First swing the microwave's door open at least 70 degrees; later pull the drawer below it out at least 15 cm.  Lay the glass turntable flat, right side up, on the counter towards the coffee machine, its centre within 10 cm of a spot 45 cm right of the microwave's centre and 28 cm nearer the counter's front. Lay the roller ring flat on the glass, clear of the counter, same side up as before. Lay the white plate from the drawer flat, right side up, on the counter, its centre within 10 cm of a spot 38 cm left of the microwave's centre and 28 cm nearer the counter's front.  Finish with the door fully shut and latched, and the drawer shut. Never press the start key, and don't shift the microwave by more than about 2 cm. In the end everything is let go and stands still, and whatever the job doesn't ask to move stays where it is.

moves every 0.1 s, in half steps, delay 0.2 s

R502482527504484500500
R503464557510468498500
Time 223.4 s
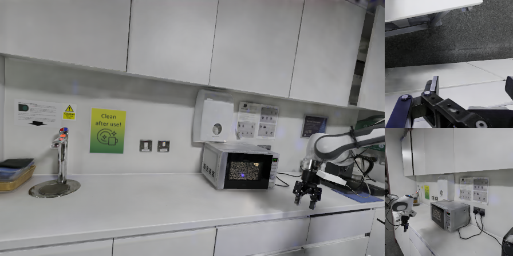C506 R636598450481596479407475472088e713495370

R506442592516450496490
R506428616518438495490
R509420627515430494487
R510420631514426492495
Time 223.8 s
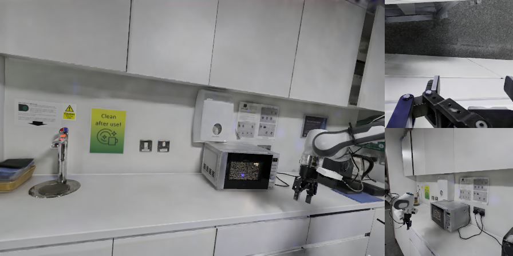C506 R636593457484597484413478456081e712493373

R508420632513424490490
R508420630515424490494
R506420631515424490490
R505418629515424490494
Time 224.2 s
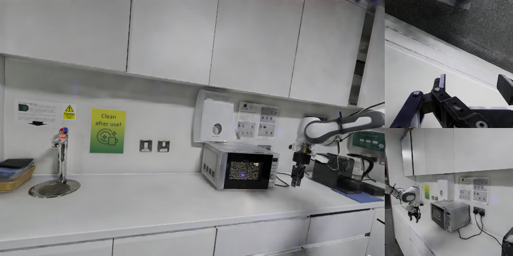C506 R637581477490599491434487426068e707490383

R508418630515424490490
R508418630517424489494
R508418630517424489490
R508418630517424489494
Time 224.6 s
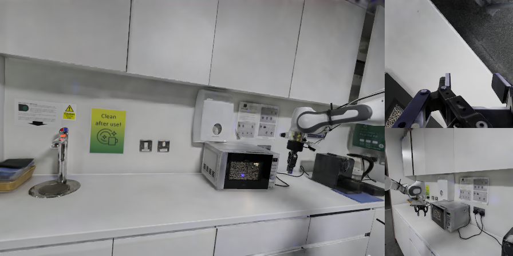C506 R638569496495600500465498406056e702488392

R503426634515430490490
R500432637513436489494
R493450647509450490500
R485466654506462489500
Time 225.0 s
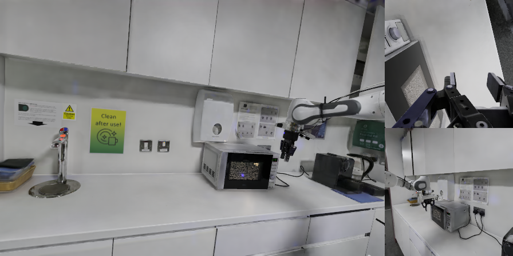C506 R639557515495599510501510401044e697488401

R477484651501476491500
R470498643498484494500
R469504626494490496500
R474504609495494498500
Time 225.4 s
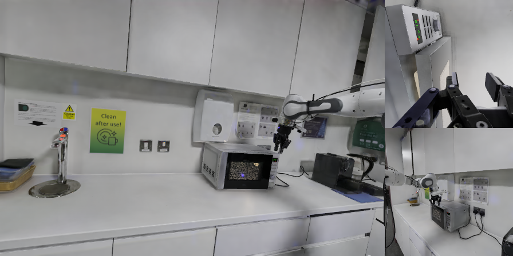C506 R638552533496599516518516403042e690490412

R481500584495496498500
R486496563
R491494538
R495492521
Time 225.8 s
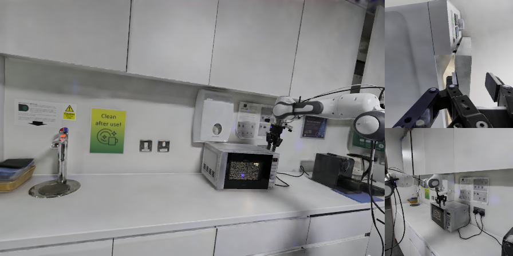C506 R634553550497599516521516403042e680495428

R499492509
R501494502
R502496499
hold
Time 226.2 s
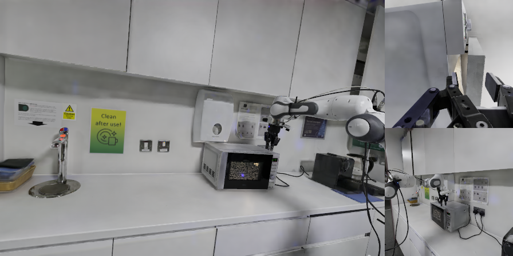C506 R633553554498599516521516404042e677498432

hold
hold
hold
hold
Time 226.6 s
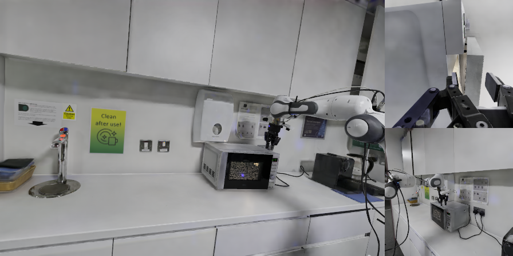C506 R634552554497599514522514403042e677498432

hold
hold
hold
hold
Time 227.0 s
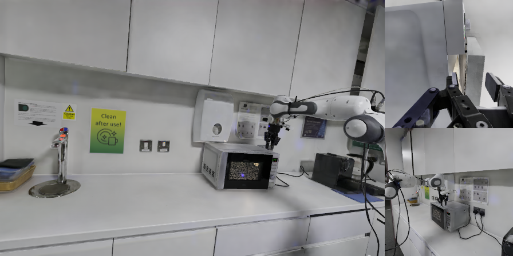C506 R633553554497599513522514404042e677499433

R502520493
R502542489
R501560487
R498572490
R497566482503504501500
R497558471504506500500
R499536438503514501500
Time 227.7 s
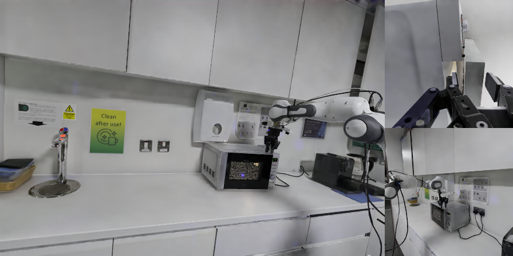C506 R634560554498599511522511403042e677499433

R502518407503524501500
R505502374504530500500
R507496352504534500500
R498496325504540500500
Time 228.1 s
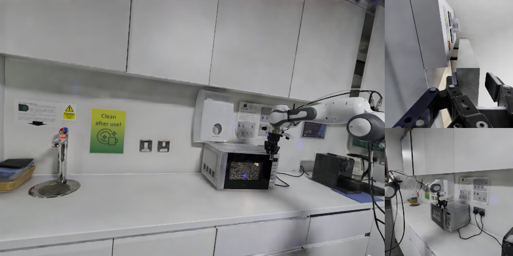C506 R634567548499600509516509402042e678497429

R489498307503544501500
R476502299503546501500
R465504295503548501500
R452506300502548499500
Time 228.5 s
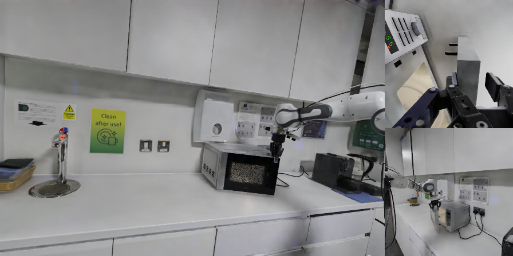C506 R633565528501600507496507400042e686491416

R444506305502548499500
R431506317501548497500
R422508327501548497500
R407508339502550499500
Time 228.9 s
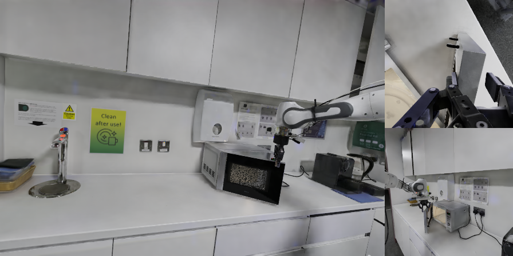C506 R624565501501600505472505404042e694488402

R396508347501550502500
R384508363499552503500
R375508373499552503500
R370506392498550501500
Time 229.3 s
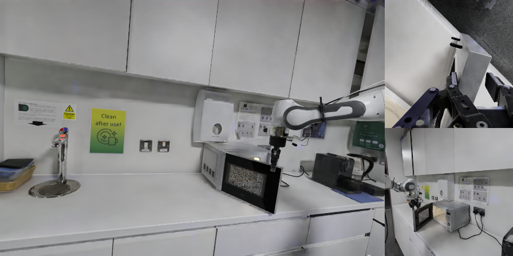C506 R608565479502600504450504413042e695488396

R362506410496548501500
R364506433496544501500
R370506447496542500500
R386506461496536500500
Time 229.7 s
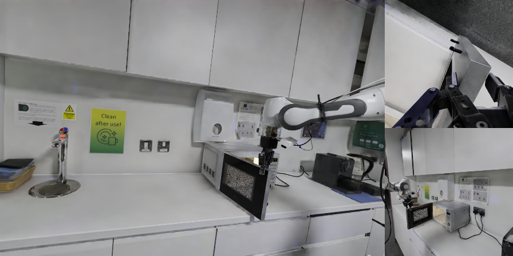C506 R592565464501600503434502425043e691488396

R396506470497532499500
R419504478497524499500
R438502483499520498500
R463502489501514497500
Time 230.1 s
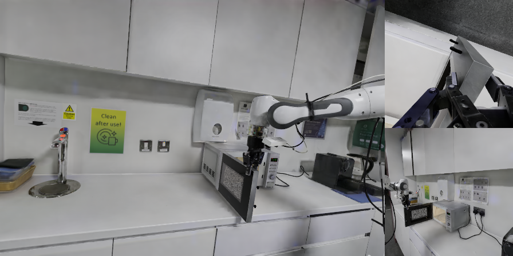C506 R573566457499600500421499439043e681490403

R480500493503508497500
R493500492503506497500
R497498493503504497500
R500500494503504497500
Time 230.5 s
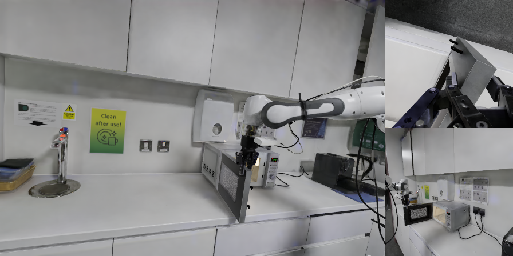C506 R567566456499600498418498443043e677491406

R502500493503504497500
R500502494504504499500
hold
hold
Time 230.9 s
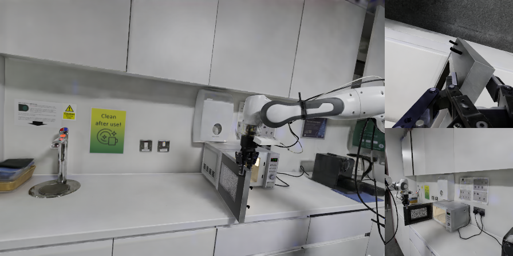C506 R567566455499600498417498444043e676491406

hold
R503502503
hold
hold
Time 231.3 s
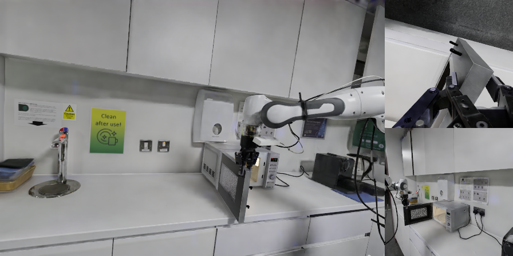C506 R567566455500600499416500445043e676491406

R510478503
R517454504
R527428513504496499500
R537410522508494499500
R571432556523484498500
R602460587535472497500
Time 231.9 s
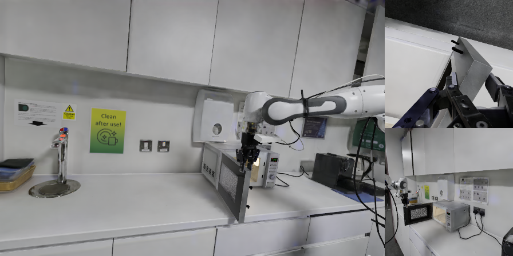C506 R568561455500600501416501445043e677490405

R629490606543464494493
R641508615548460496493
R643516614550458496492
R645520609551458498500
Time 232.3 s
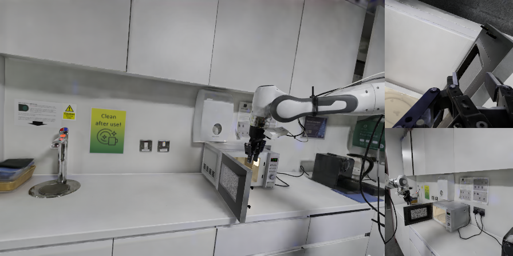C506 R577554466502599515421511439041e683489401

R634530602551456493495
R623540596550456489500
R599558588551454482495
R578574584549454477500
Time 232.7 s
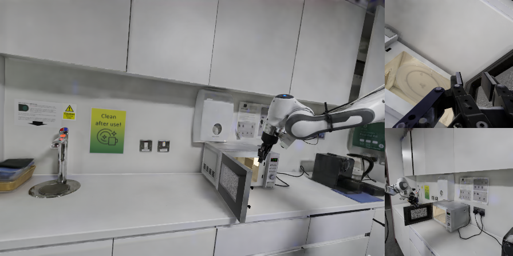C506 R598557488500590544436534431031e695488392

R551592577549454470495
R533604575546456465500
R515608571545460466495
R499584548529470476500
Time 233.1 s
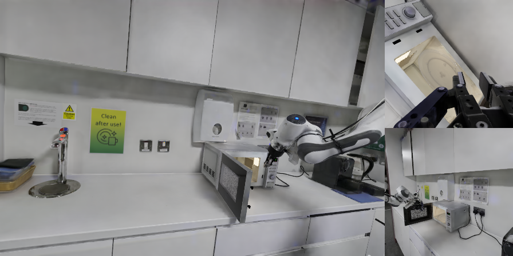C506 R610567503500574567458561433025e698489388

R491582549526472479500
R487554537518480486500
R476560554524476489500
R471546548517480493500
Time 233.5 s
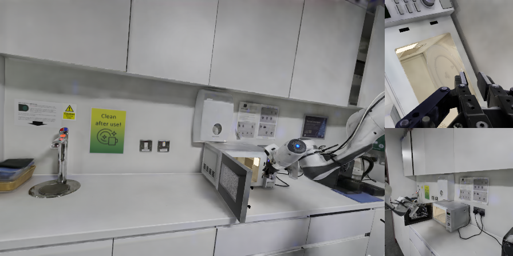C506 R613580512500560580479578442021e690488394

R462564568524474489500
R446578587528470489500
R432592606532466490500
R424598607529468493500
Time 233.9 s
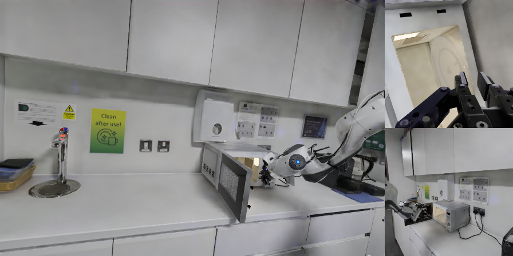C506 R610587520493548587492587451021e685489405

R420598604526470494500
R430584590519476495500
R442572576516480496500
R459552559512486498500
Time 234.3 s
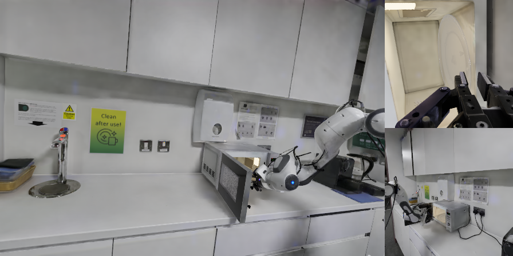C506 R601599534479533592503594467021e677495423

R472538545508490499500
R486524529504494499500
R496514517
R504508509
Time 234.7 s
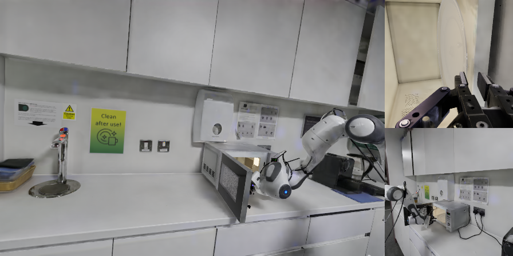C506 R594607542472526592507597475021e672501435

R507506506
R508506503
R510508503
R510508503
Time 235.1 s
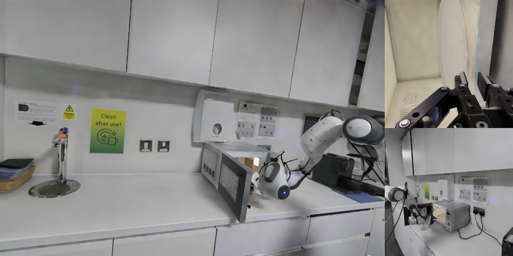C506 R593607543471525592507597476021e671502437

R507508502
R504506500
hold
hold
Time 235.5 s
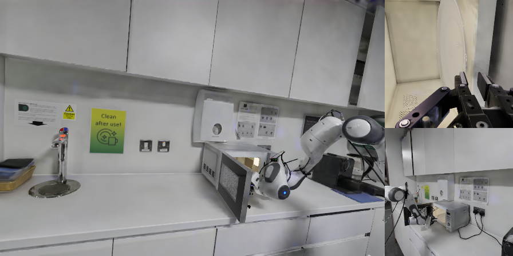C506 R594608544471526592508597475021e671503437

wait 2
R497498510
R495498521
R492498529
R491502531
R490506525
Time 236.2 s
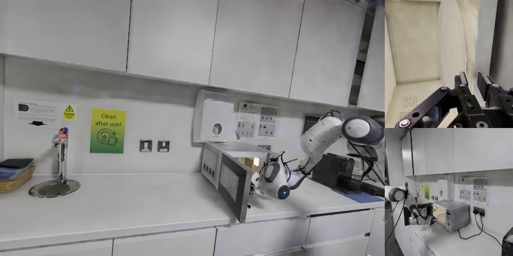C506 R594607545471525592507597476021e671503438

R490506523
R489506521
R491504521
R491502521
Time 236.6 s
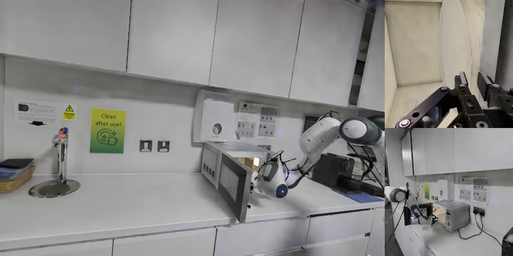C506 R593607548471525593507597476021e671504439

R491502521
R490502519
R491502514
R493504509
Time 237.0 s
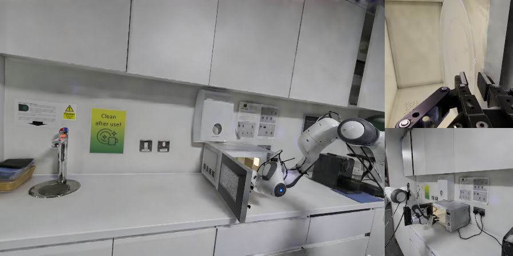C506 R593607551471525593506597476021e670505441

R496504506
R496504506
R497502503
R497502503
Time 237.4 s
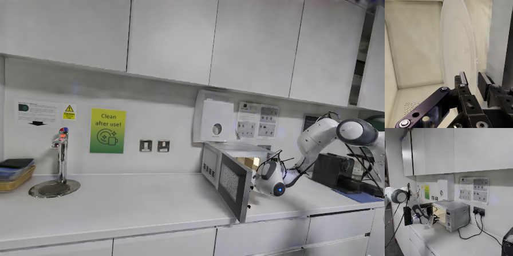C506 R592607552471525592506597476021e670506441

R497502503
hold
hold
R500502500500500500479
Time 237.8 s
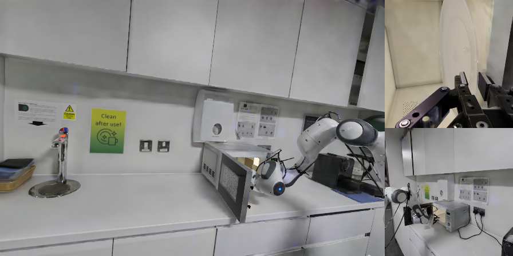C506 R592607552471526592508597475021e670506442

R500500500500502500479
R501500502500502500482
R499492503503502501492
R499490503503502501493
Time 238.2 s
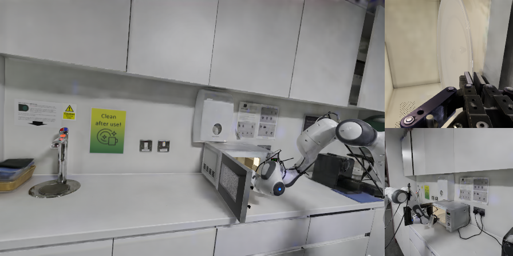C506 R592609552471527592508596474008e670506442

R499490503503502501493
R499490503
R499490503
R501490502
R501490502
R502482499
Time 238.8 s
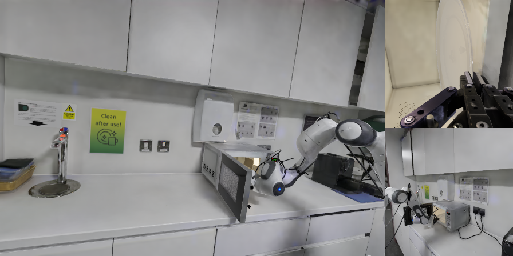C506 R592609552471527592508596474008e670506442

R503474497
R502466495
R504458494
R504458494
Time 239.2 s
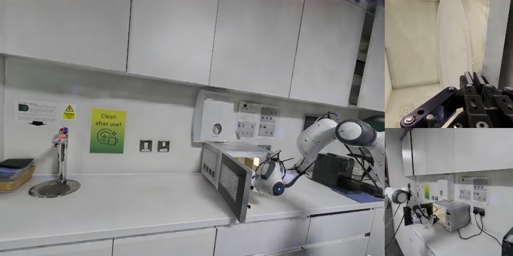C506 R592609552472527592508596474008e670506442

R504464494
R505472492
R505478490
R505480490
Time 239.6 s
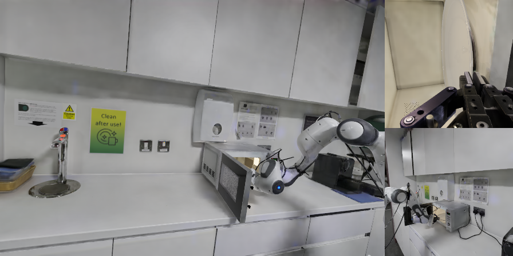C506 R591606552472526592507596475008e670506441

R505482490
R505482490
R505484492
R505490492
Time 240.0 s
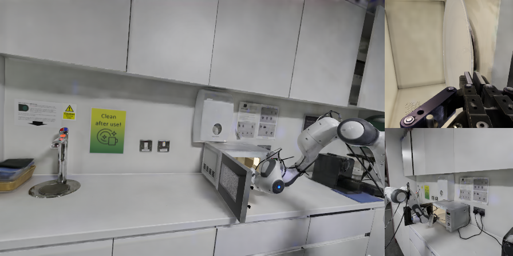C506 R591605552472526592507596475009e670505441

R504494494
R504500499
hold
R501504502
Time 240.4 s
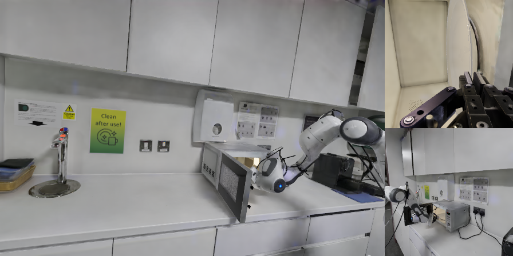C506 R592603551472526592508597475009e671504439

R499504503
R499504503
R499504503
R499504503
R499504503
R499504503
R499504503
R504504488
R509504473
R514504458
R518506446
R516508436
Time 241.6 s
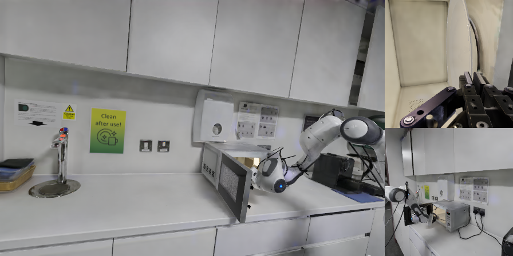C506 R593603550472526592508597475009e671503438

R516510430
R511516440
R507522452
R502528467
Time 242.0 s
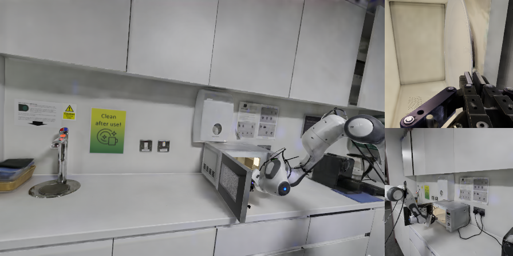C506 R595604545472526592508597476008e672501435

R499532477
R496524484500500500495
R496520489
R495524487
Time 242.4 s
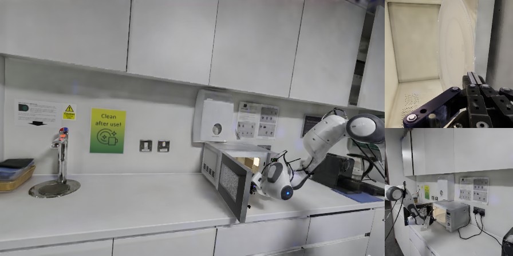C506 R596606541472525593508597476000e672501434

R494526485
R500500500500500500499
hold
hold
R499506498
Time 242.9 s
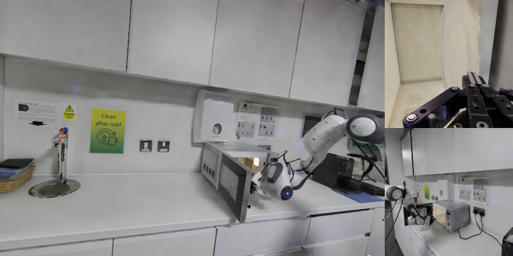C506 R596605542472524593508597478001e672501434

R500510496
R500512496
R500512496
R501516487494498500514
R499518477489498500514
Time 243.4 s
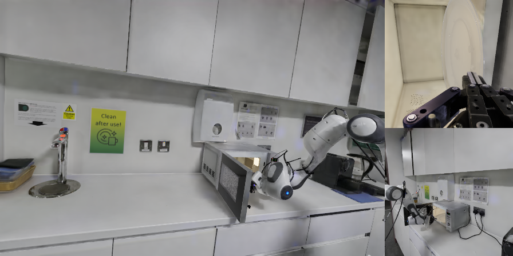C506 R596604542472523593508597478001e672500434

R498520479491498499520
R496518484492498501511
R496518491494498502517
R495520493496500501510
